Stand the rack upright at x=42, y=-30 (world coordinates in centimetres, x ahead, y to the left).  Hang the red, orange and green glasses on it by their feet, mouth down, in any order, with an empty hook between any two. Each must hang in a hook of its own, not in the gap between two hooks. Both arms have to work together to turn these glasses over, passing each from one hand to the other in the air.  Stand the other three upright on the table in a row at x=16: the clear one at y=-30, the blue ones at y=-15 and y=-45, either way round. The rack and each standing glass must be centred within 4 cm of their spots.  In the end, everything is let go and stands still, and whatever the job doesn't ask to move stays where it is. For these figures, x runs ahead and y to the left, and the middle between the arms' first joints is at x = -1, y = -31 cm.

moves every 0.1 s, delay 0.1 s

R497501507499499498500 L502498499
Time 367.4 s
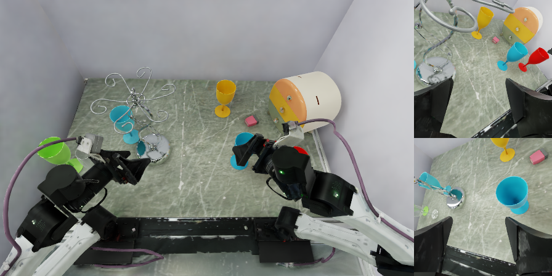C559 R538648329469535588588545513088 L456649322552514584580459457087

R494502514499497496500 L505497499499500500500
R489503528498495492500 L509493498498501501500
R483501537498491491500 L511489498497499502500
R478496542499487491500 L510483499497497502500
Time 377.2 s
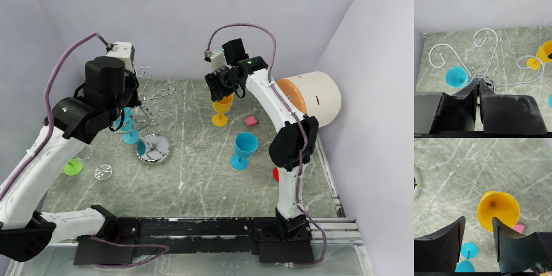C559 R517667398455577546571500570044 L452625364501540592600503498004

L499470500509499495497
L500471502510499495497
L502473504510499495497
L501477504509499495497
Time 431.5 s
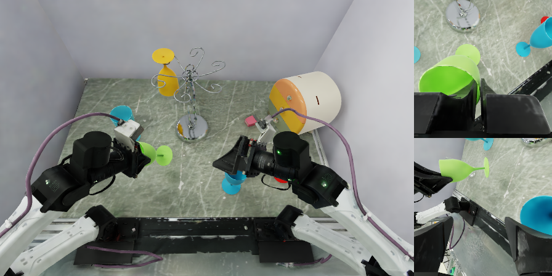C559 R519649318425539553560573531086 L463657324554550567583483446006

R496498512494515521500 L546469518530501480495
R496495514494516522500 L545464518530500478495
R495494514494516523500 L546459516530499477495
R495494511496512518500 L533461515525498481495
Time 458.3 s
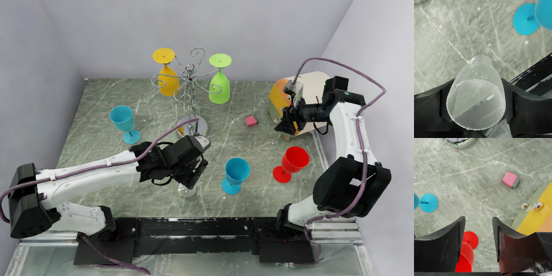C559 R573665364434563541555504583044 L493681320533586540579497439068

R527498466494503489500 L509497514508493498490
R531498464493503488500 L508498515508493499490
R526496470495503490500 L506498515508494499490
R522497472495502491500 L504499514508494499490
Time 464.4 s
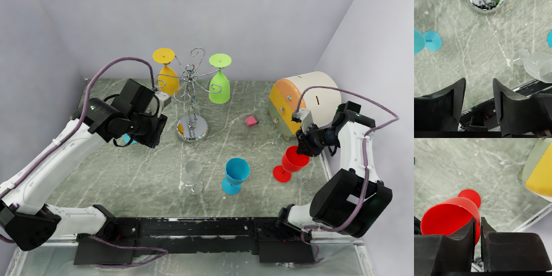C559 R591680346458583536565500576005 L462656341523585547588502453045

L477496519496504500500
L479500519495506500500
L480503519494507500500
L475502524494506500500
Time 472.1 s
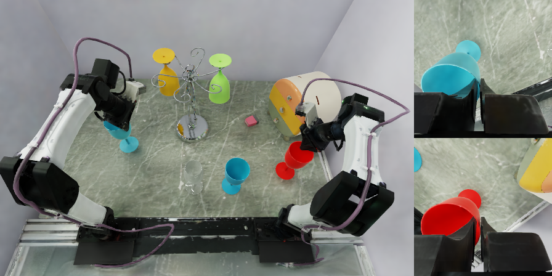C559 R592672346458584535565500576005 L438666354519594530587498451005

L521505460501497502496
L513506472500496502496
L514506475500495502496
L516506475500495502496
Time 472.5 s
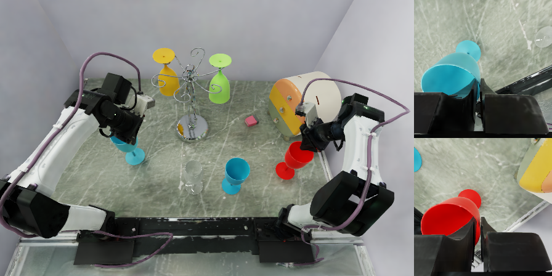C559 R592672346458584535565500576005 L446666343520593529586498449005

L522508468500496503496
L517506473501497502496
L515506474501496502496
L514509473501495502496
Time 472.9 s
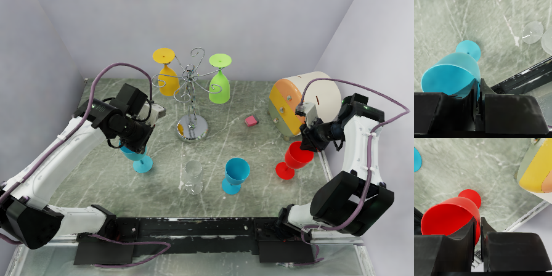C559 R592672346458584535565500576005 L455667334521594529585498447005

L519512468501495503496
L515510473501496502496
L512511478501494501496
L509512482502493502496
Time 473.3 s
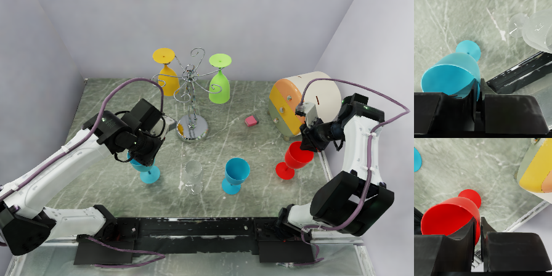C559 R592672346458584535565500576005 L463668325521594527583497444005

L510515481502494502496
L511513483502496502496
L506513491503495501496
L502514496504494501496
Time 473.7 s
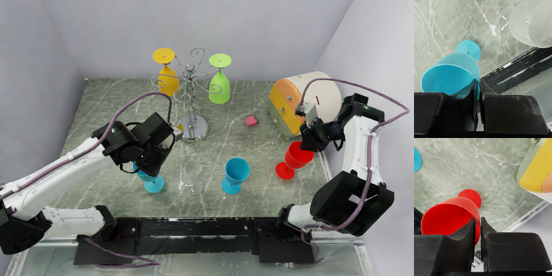C559 R592672346458584535565500576005 L468671317520595526583497444005

L500516498504495501496
L499513499504495501496
L499511502504496500496
L497511505504496500496
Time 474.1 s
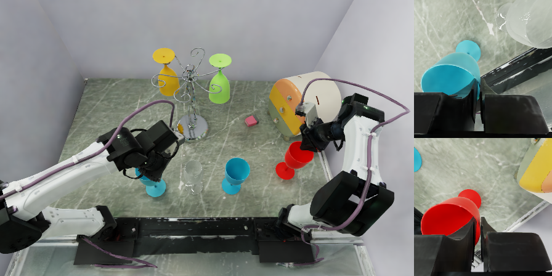C559 R592672346458584535565500576005 L469674315519595526584498446005

L495514505504497500496
L495513505504497501496
L495511505504497501496
L496509506504497501496
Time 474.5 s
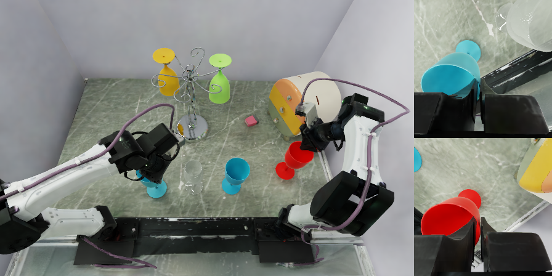C559 R592672346458584535565500576005 L470676315519595526585497447005

L495508505504497501496
L494508505504497501496
L494507505504498501496
L494506505504498501496
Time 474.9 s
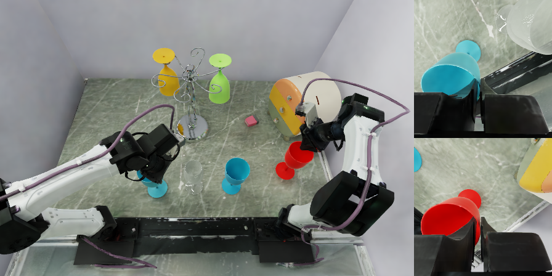C559 R592672346458584535565500576005 L470677315520594527585497447005

L494505504503498501496
L494505504503498501496
L495504503503498502496
L497502503502498501496
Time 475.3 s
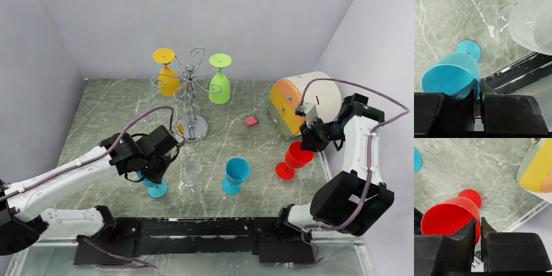C559 R592672346458584535565500576005 L469678315519594528585498448005

L499501503
hold
hold
hold
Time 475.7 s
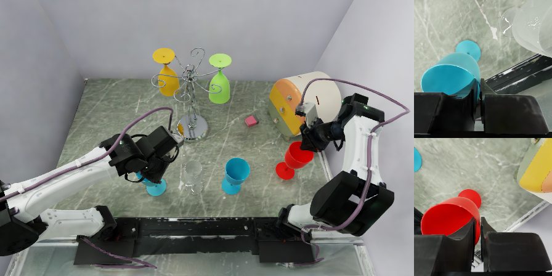C559 R592672346458584535565500576005 L469678316518594530586500449005

hold
L500500499500500500540
L500500499500500500540
L499500499500500500533
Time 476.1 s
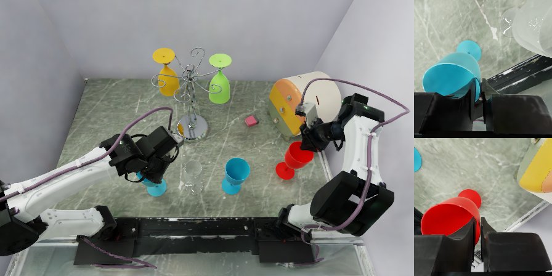C559 R592672346458584535565500576005 L469678316518594530586500449025

hold
hold
hold
hold
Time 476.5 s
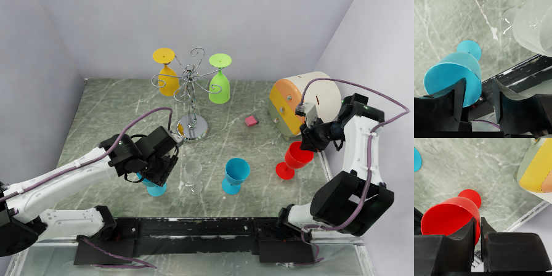C559 R592672346458584535565500576005 L469678316518593530586500449043

R496498501502501501495 L500496499
R492496502503501502495 L499492499
R481491505506501505495 L499479497
R470487508509502508495 L498467496
R458484512512501511495 L500457496500499497500
R451483513513501514495 L500455495500498495500
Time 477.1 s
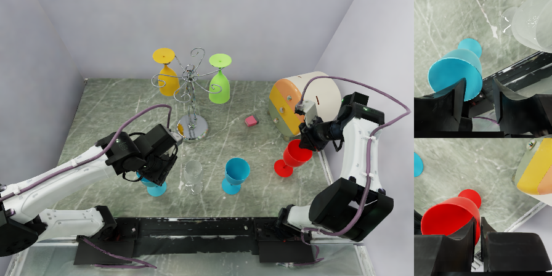C559 R588669346458581540566497575005 L468674316519593531586499449043

R450481515514501516495 L500464492498494491500
R451480517514502517495 L501470490498492487500
R453478518514502518495 L504474489498490482500
R454477519514501518495 L508474490498488478500
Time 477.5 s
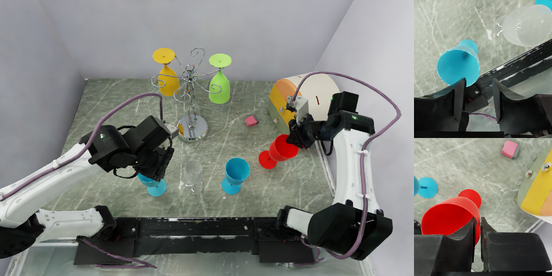C559 R575663349450571550566494574005 L469664315525591534588493454043

R454475519515501518495 L510476492498487475500
R454474519515500518495 L513478494498487474500
R453473517515500518495 L515482496498488473540
R453471516515499518495 L516483497498488473540
